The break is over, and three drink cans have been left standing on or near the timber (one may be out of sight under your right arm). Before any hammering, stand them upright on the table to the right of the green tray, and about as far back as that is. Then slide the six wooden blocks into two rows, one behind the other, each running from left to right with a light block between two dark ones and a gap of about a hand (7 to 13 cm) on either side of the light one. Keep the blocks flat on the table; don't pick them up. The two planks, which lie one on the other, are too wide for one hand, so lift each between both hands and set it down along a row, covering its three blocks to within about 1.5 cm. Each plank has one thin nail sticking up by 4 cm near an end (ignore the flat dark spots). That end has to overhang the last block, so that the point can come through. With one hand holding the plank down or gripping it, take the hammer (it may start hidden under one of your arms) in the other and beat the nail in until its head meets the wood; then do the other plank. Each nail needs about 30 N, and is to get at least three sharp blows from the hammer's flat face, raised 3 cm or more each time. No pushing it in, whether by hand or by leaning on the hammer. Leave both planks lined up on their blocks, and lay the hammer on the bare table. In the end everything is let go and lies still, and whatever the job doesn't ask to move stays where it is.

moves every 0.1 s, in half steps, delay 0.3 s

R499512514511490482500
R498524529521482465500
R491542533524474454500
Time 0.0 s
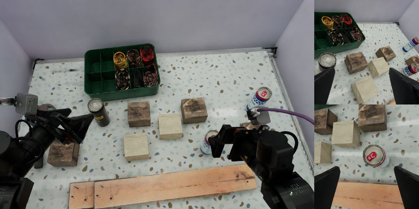C562 R548669312472551581595530513085 L447640320544511589584460463086

R487546533528472452500
R489530529525476463500
R493516525522482471500
R497496523518488483500
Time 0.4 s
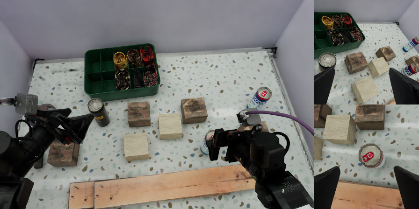C562 R547675313472553580596518522085 L447640320544511589584460463086

R497488518515494489500
R497486515512496493500
R498488513511498496500
R497490511510498497500
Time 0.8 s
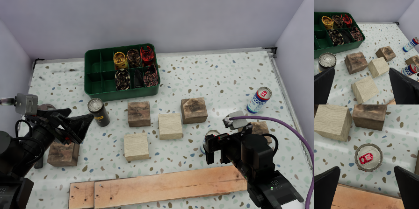C562 R546681314471553580595504532085 L447640320544511589584460463086

R497490511508498498500
R498492508506500499500
R500494507
R500496504
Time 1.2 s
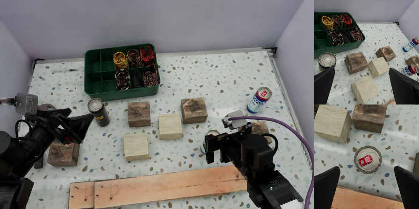C562 R546680315471551581594502533085 L447640320544511589584460463086

hold
hold
hold
hold
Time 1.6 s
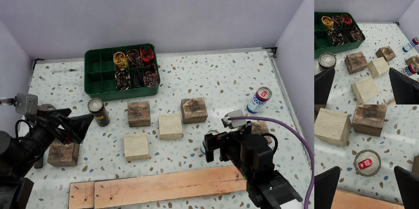C562 R546679316471549582594501533085 L447640320544511589584460463086

R497526506
R493550516
R490578527
R488588535
R488568532506500503500
R489544529512500505500
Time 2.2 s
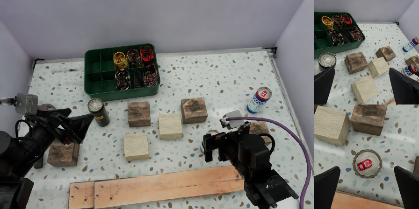C562 R546684317472551581594500533085 L447640320544511589584460463086

R491508524515500505500
R491486521515500505500
R493478516512500505460
R496484509508500502460
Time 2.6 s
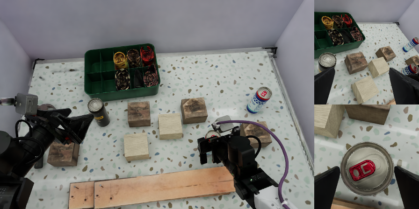C562 R545700319472555579594500533085 L447640320544511589584460463086

R498490504505500501461
R498494501503498501483
R498494501503498501483
R498494501503498501483
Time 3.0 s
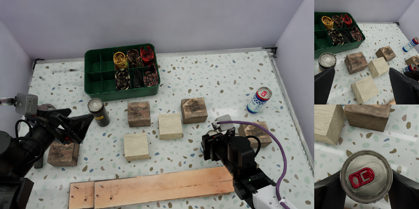C562 R544698321472550582595500533053 L447640320544511589584460463086

R498468501
R498442501
R498406501
R496372505
R494362513509500504490
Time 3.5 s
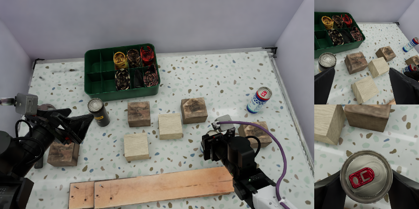C562 R544698321472551582595500533053 L447640320544511589584460463086

R494374510509500504490
R497420502
R499456498
R500468500
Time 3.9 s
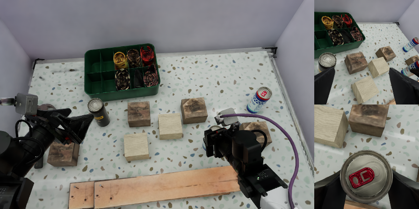C562 R544685321472550582594500533053 L447640320544511589584460463086

R499462505
R497454511509500504490
R496452514510500506490
R495452515512500505490
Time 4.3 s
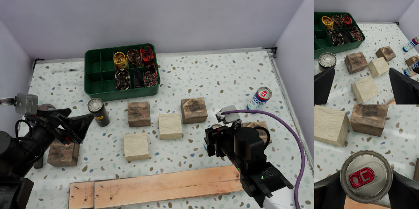C562 R545683320472554580594500533053 L447640320544511589584460463086

R495462512510500506490
R499476505506500503490
R499492503
hold
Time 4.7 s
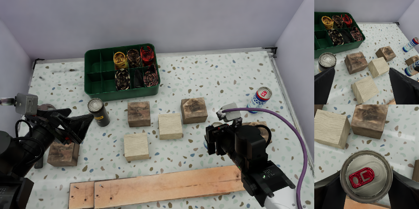C562 R544680321472552581594500533053 L447640320544511589584460463086

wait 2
R498486536
R495472572504500502490
R495468611500504500490
R499480630496504498490
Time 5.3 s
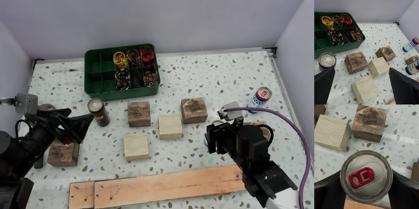C562 R544677321471550582594500533053 L447640320544511589584460463086

R499490642495506499490
R499494646495506499490
R499504646495506499490
R501512645494508497490
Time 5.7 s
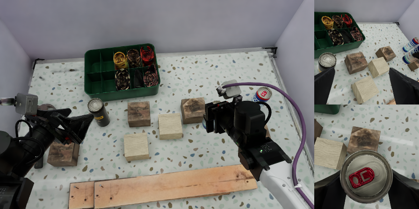C562 R543671338474549583595500530053 L447640320544511589584460463086

R501528642492508498490
R503542641491508496490
R504560639489508497490
R506574635489508497490
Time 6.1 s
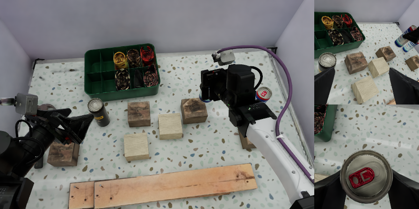C562 R542668364477547585597500526053 L447640320544511589584460463086

R503582630492508498490
R501584626496508498490
R500582604500506500490
R500578583504504500490
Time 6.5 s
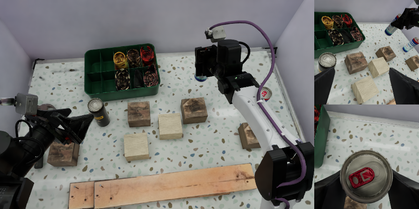C562 R541672388479547586597501523053 L447640320544511589584460463086

R505586541497504499490
R509586516497504499490
R510570506497504499490
R510560501
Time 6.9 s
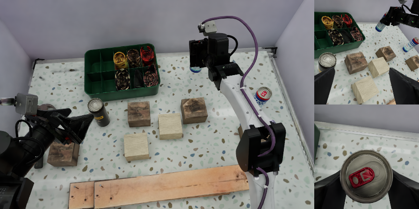C562 R539685405480547586598500522053 L447640320544511589584460463086

R512548500499504498490
R512544500
R511538498
R512534500
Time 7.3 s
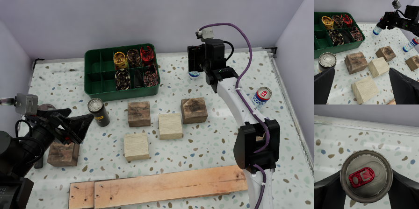C562 R539693406481548585598501522053 L447640320544511589584460463086

R511532498496504498524
R512532497495504499524
R512534497495502499522
R513542490489504497500
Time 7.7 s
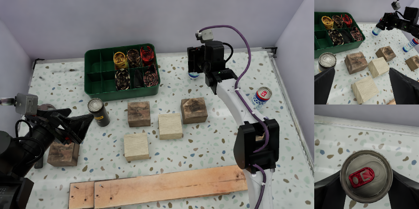C562 R539694406481547586598501522053 L447640320544511589584460463086

R514546488487502498500
R511548487487502498500
R508546486487502498500
R504540486489500497500
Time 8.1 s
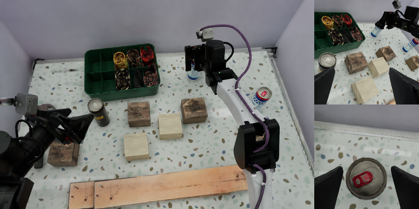C562 R539692407481544588598500521076 L447640320544511589584460463086

R499528491492500498500
R499522494495500499500
R499518494
R498514497
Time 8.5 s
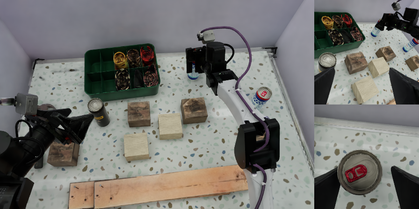C562 R540695406482546587598500520076 L447640320544511589584460463086

R496510498
R497504499
hold
R498494501
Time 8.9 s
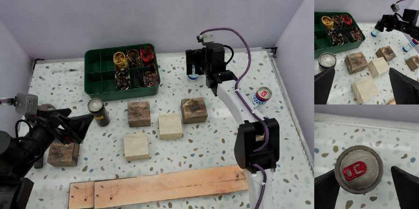C562 R540697406482548586598500520076 L447640320544511589584460463086

R498494501
R498494501
R500494500
R501494502
R501494502
R498494501
R498494501
R513470479498502501500
R526444457497504499500
R545414430495508499500
R560360419502512499500
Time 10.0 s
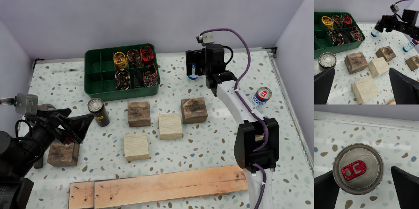C562 R541698405482549585598500520076 L447640320544511589584460463086

R583320424513518502500
R601316428518522503500
R617350426516524504500
R624390424514526504500
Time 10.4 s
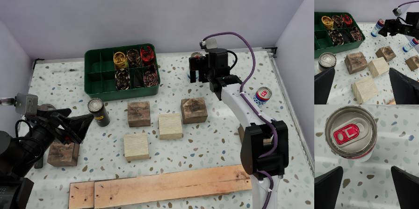C562 R546696395486557581598499518076 L447640320544511589584460463086

R628432417508526502500
R626450414508526502500
R624454415510524501507
R624452419514524501507
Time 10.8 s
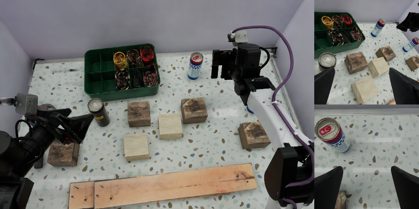C562 R564676383495551586600499506076 L447640320544511589584460463086

R618458428519522501507
R608470435519520501500
R572500454512514500500
R543522471507508500500
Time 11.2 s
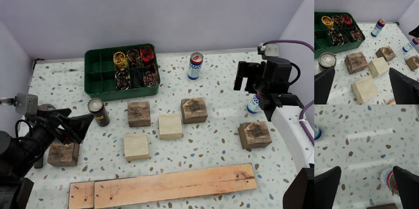C562 R585676368508553584600499491082 L447640320544511589584460463086

R513512490507500500500
R498494501509498499500
R494472510512496500500
R495466512513496499500
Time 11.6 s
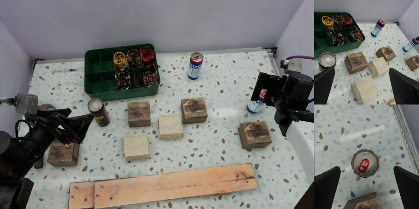C562 R598681359518553583598499479084 L447640320544511589584460463086

R496470509512496500500
R495472507510496501500
R492474507509496499500
R493478504507496500500
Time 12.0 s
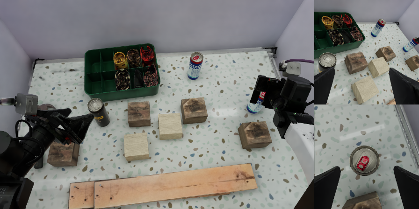C562 R598682359518553583598499479084 L447640320544511589584460463086

R497482502
R500488500
hold
R499504498
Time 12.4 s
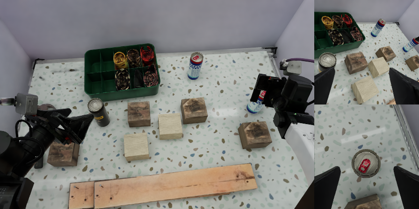C562 R598680360517550585598500481084 L447640320544511589584460463086

R501506497
R501506497
R501506497
R501506497
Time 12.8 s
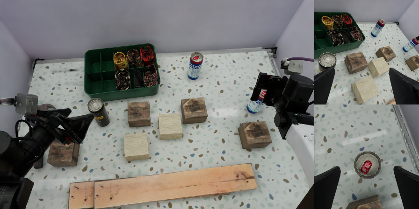C562 R597679360516549586598500482084 L447640320544511589584460463086

R501506497
R502504499
R502504499
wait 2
R502526508
R502550515
R503582526
R506608534
R504608530
R502588524
R502544520
R504512519508500498500
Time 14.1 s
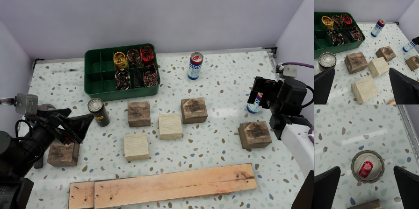C562 R598689362516550585598500481084 L447640320544511589584460463086

R505504516505500497460
R502510511502500499460
R501514509500500500462
R500514507500500500483
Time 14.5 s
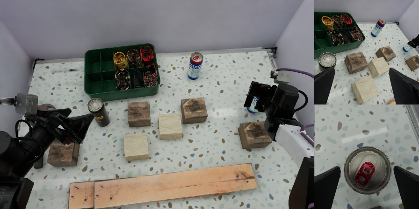C562 R598696363516550585598500481078 L447640320544511589584460463086

R500514507500500500483
R500514504497500499483
R501486502
R501460497
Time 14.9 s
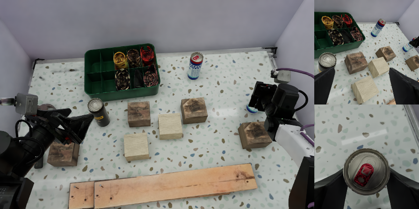C562 R598695364516548586598500481053 L447640320544511589584460463086

R500426496
R500392496
R501376497
R502362499511502498490
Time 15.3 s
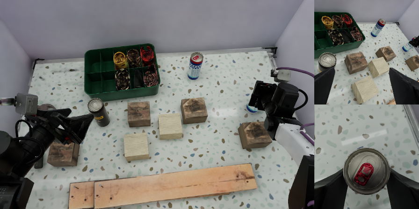C562 R598695364516550585598500481053 L447640320544511589584460463086

R502376499514502496490
R502398499514500496490
R500418500514500496490
R501426502514500496490
